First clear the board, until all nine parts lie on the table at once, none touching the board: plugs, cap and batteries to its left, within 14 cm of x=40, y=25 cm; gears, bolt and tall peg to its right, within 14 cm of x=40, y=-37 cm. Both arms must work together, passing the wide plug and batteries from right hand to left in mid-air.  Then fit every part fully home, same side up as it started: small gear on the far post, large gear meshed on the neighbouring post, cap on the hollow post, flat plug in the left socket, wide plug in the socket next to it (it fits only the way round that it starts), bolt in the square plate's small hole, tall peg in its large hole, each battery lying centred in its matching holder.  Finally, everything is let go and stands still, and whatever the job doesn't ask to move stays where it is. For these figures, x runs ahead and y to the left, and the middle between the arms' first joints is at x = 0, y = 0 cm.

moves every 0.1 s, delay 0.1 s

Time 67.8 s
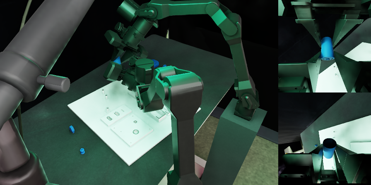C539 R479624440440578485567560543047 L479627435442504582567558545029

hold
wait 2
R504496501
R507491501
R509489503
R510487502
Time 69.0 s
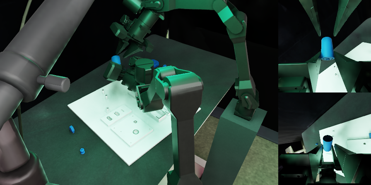C539 R484617441439578485567560543026 L479627435442504582567558545029

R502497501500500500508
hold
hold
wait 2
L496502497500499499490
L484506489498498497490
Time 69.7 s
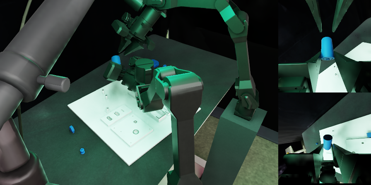C539 R485616442439578486567560543026 L479627435442504582567559545029

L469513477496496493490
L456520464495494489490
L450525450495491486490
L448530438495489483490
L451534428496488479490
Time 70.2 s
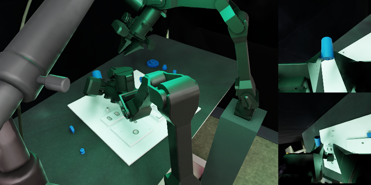C539 R485616442439578486567560543026 L460636418435520574571550549029

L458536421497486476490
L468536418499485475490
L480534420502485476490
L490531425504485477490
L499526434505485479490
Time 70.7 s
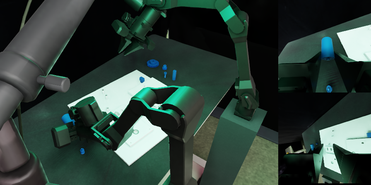C539 R485616442439578486567560543026 L444653378433549556571521567029

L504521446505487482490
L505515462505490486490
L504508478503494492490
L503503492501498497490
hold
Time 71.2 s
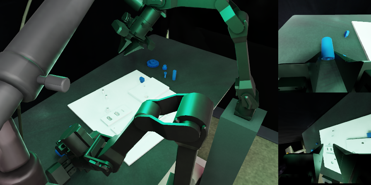C539 R485616442439578486567560543026 L446661357437561547560500580029

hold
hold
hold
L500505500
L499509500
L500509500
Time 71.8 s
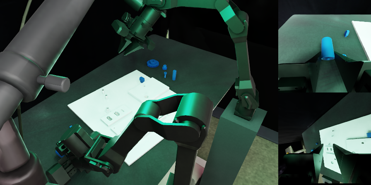C539 R485616442439578486567560543026 L446661357437561548560499580029

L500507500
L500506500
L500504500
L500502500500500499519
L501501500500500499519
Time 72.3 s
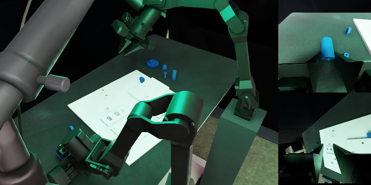C539 R485616442439578486567560543026 L446664357437561548560499580029

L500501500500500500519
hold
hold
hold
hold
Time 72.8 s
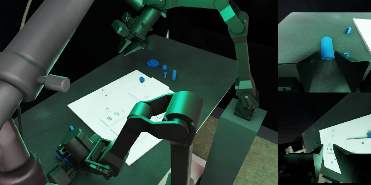C539 R485616442439578486567560543026 L446664357437561548560499580047

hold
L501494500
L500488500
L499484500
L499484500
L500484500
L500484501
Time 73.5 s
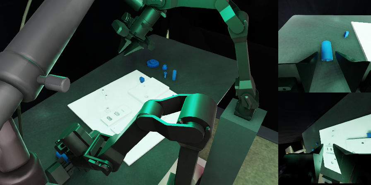C539 R485616442439578486567560543026 L446658357437561548560499580047

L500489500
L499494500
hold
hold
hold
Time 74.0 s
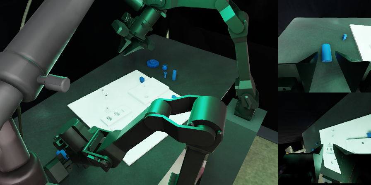C539 R485616442439578486567560543026 L446655357437561548560499580047

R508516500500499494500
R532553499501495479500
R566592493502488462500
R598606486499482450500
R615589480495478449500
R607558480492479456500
